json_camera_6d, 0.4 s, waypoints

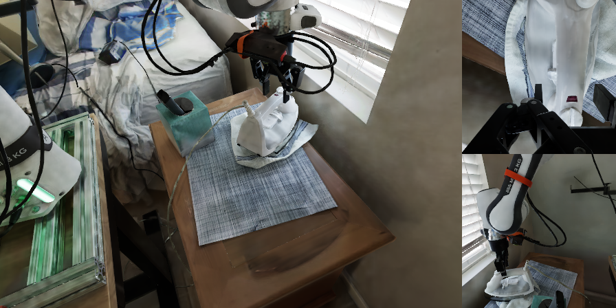R 117 -153 666, 12 67 73, -74 -43 51, 58. Camera 551, -12 -67 -74
{"arm": {"position": [0.117, -0.153, 0.666], "rotation": [-0.659, 0.602, -0.450, -0.743, -0.428, 0.515], "gripper": 0.058}}

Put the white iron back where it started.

{"arm": {"position": [0.110, -0.133, 0.681], "rotation": [-0.641, 0.615, -0.459, -0.759, -0.420, 0.498], "gripper": 0.058}}
